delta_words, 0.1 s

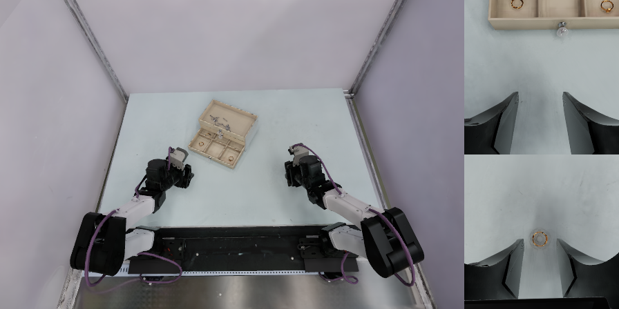R 208 919 456, -24 63 74, 95 -1 31, 38. L -212 911 467, 41 50 76, 88 0 -47, 52. Camera 972, -3 86 51, 100 3 0

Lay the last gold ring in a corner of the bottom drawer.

R up 2 away 3 tipaway 3 ccw 2 tipleft 1 open 1 L open 1
